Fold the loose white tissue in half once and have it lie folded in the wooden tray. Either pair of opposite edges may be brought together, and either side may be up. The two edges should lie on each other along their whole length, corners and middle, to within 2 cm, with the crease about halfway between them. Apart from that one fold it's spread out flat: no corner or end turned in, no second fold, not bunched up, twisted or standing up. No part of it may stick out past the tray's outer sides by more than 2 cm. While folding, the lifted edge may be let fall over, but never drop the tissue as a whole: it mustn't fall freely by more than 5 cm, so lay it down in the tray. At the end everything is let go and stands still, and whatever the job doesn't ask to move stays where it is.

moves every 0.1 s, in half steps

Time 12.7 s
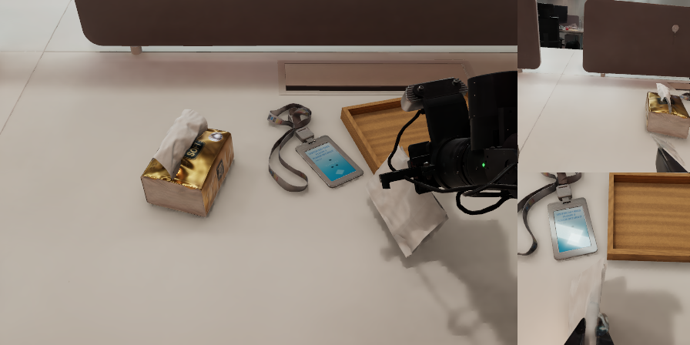C546 R549623372481569569596500527008 L414607315509496599599496490088

R500494504
R500496502
hold
hold
R504492530
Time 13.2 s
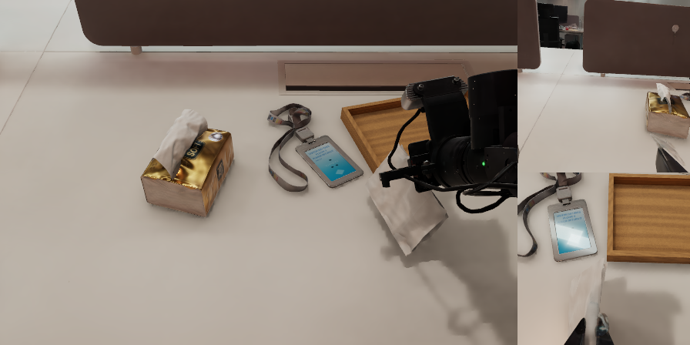C546 R549622374481569570596500527008 L414607315509496599599496490088

R508488559
R505492544
R505498542500502500493
R506496557
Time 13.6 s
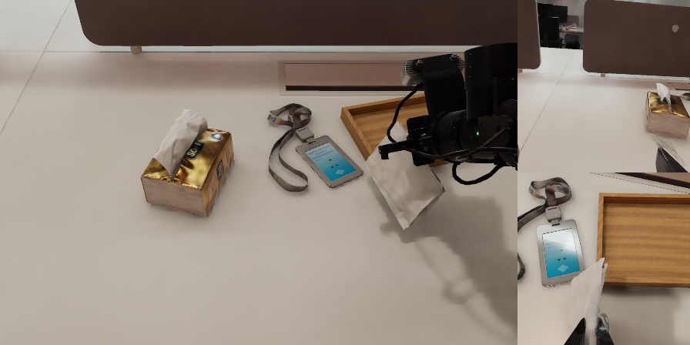C546 R550621384481568570597500526008 L414607315509496599599496490088

R509494573
R507498543
R507500541498502500493
R506500557
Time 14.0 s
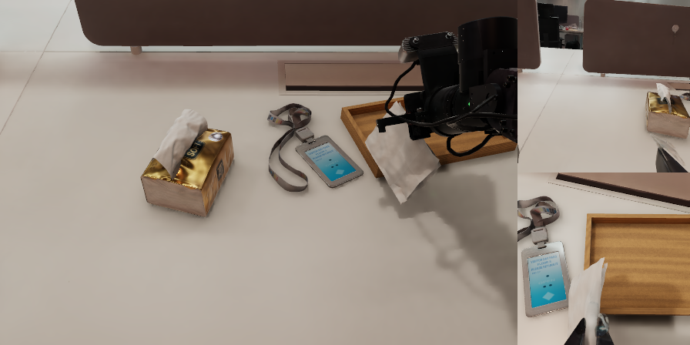C546 R551620393482568571597500525008 L414607315509496599599496490088

R509500573
R509502543
R507502541500502500493
R506500559
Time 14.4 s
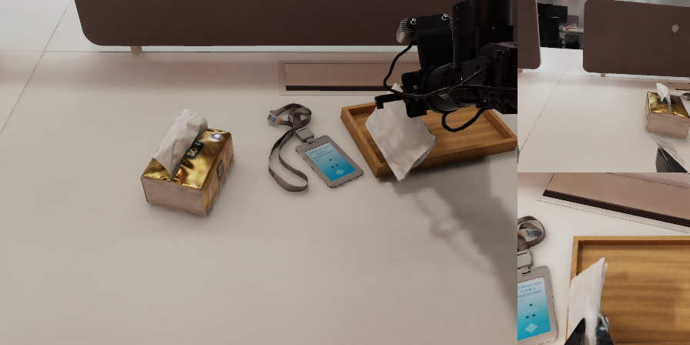C546 R553620407483568571597499523008 L414607315509496599599496490088

R509502565
R513506563
R513504567
R506504549
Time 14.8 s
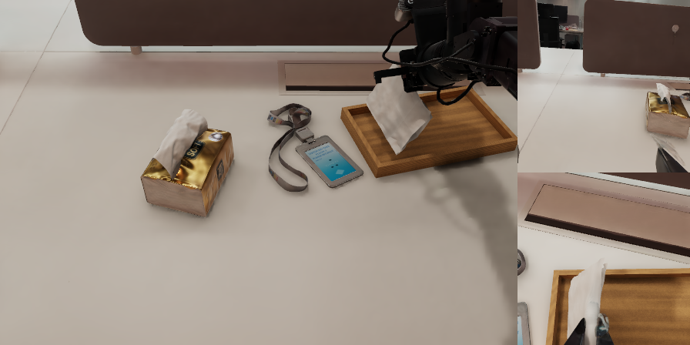C546 R555620420484568572598499522008 L414607315509496599599496490088

R510512531
R514514525
R527530520
R535546511
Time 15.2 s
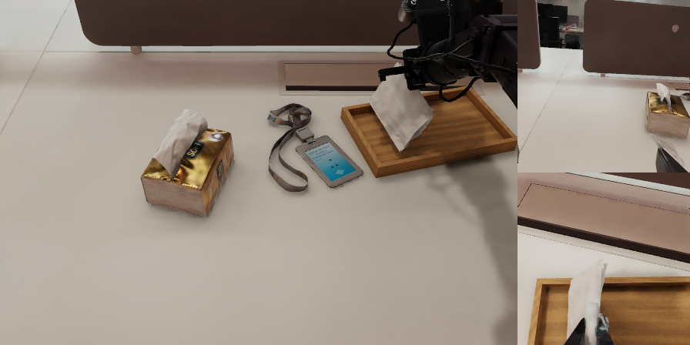C546 R559625425484569571598500522008 L414607315509496599599496490088

R545550513
R549550516
R533534510
R531534510
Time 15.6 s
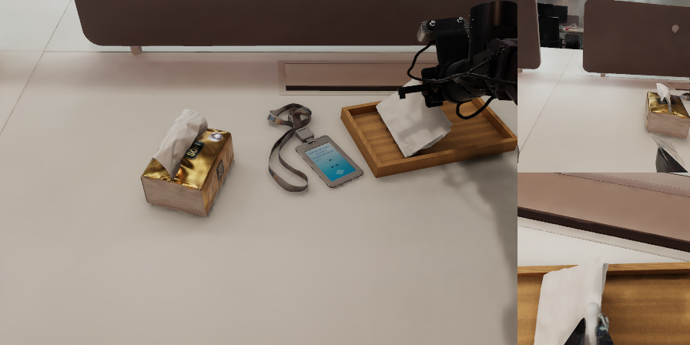C546 R568634427485569571598500521008 L414607315509496599599496490088

R535540515
R523536510
R527536508
R525538512
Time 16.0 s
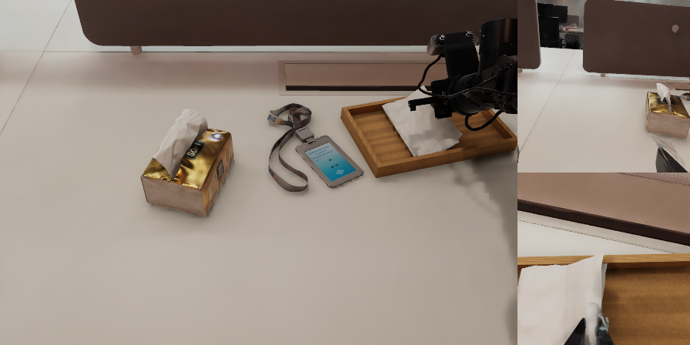C546 R573641429484569571598500522008 L414607315509496599599496490088

R517546509
R514544505
R504518504502498500521
R498504504502498500521
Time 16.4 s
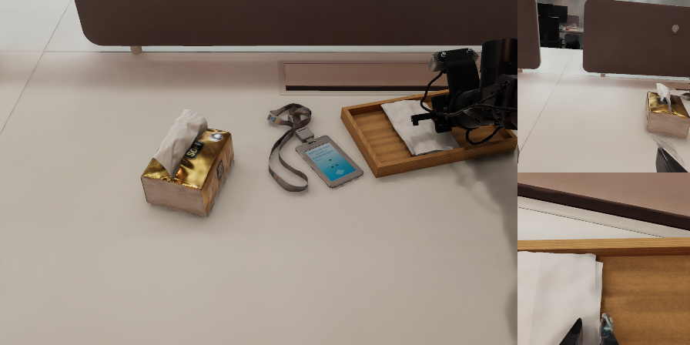C546 R576649429484569570598500522020 L414607315509496599599496490088

R496498502502498502515
R496496502
R496496502
hold
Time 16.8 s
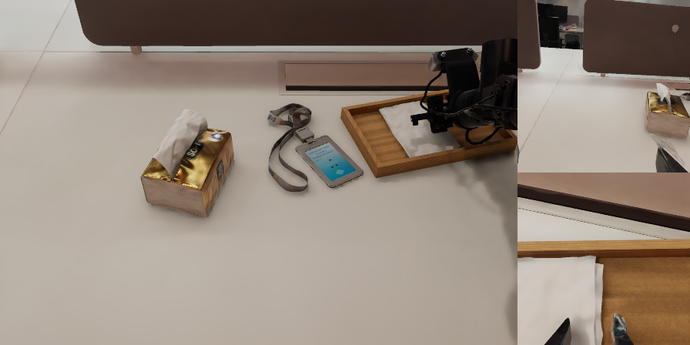C546 R576648429484569571597500522028 L414607315509496599599496490088

hold
R501472490502500500506
R503446480500500500506
R508416450
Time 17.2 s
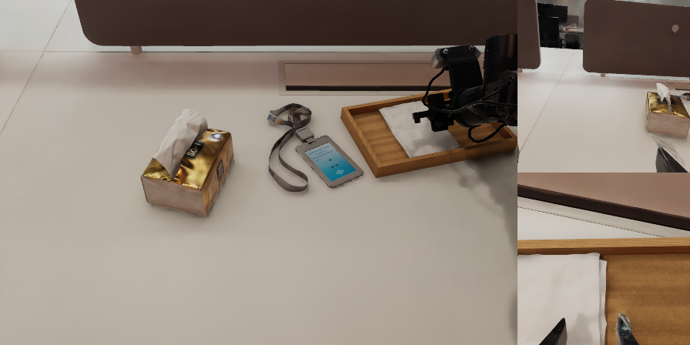C546 R576644426483569570597501522033 L414607315509496599599496490088

R510404423
R511410405
R511420401
R508450440
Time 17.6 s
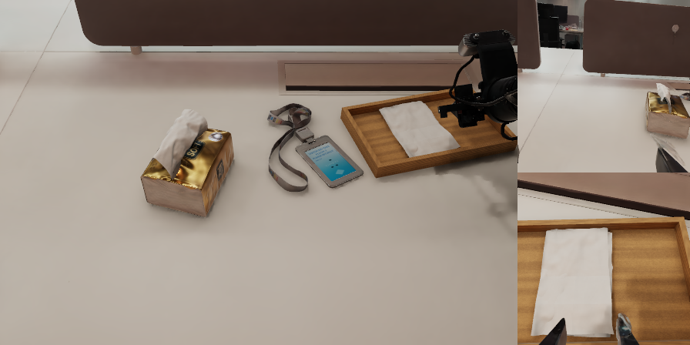C546 R578628410483569571598501522033 L414607315509496599599496490088

R503478480
R498502496
R498502496
hold
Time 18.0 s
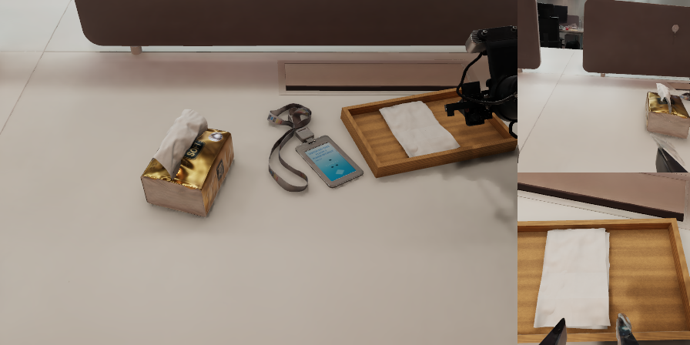C546 R579626408484568571598500522033 L414607315509496599599496490088

hold
hold
hold
hold
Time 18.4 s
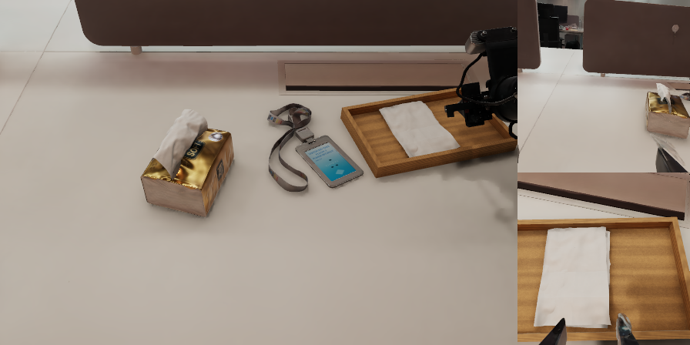C546 R579627408484569571598501522033 L414607315509496599599496490088

hold
hold
hold
hold
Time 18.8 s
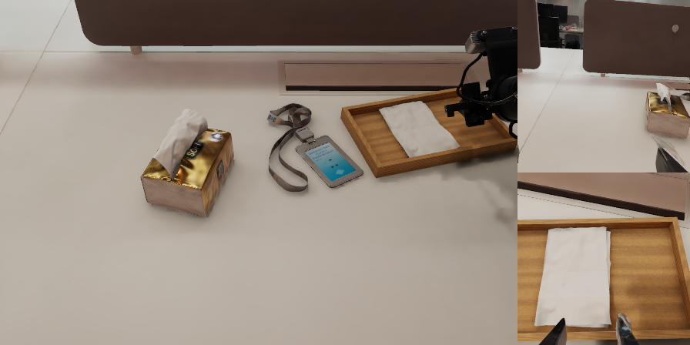C546 R578626408483568571598501522033 L414607315509496599599496490088

hold
hold
hold
hold
